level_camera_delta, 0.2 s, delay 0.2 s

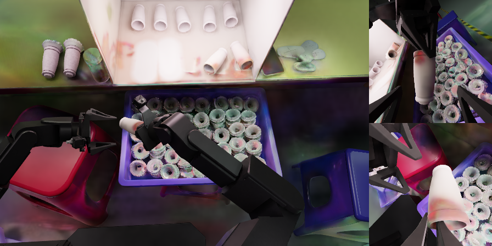R -113 717 297, -62 76 21, 63 31 71, 11. L -196 722 307, 96 25 13, -6 65 -76, 79. Camera 750, 3 91 42, 100 -3 0

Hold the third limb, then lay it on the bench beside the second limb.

R496505491497498500489 L500500500500500500501
